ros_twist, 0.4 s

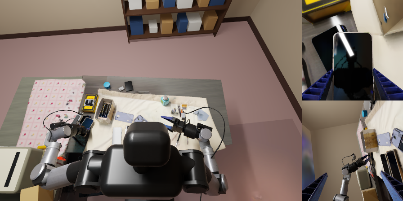R 301 -113 230, 46 88 -12, -17 -4 -98, 103. L 315 484 38, 44 -17 -88, -36 -93 0, 76. Camera -27 -39 1243, 43 0 -90, 0 -100 0

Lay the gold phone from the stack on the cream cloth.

right_twist: {linear: {x: 0.000, y: 0.000, z: 0.000}, angular: {x: 0.00, y: 0.00, z: 0.00}}
right_gripper: {position: 0.103}
left_twist: {linear: {x: -0.002, y: 0.000, z: 0.027}, angular: {x: 0.00, y: -0.01, z: 0.00}}
left_gripper: {position: 0.062}
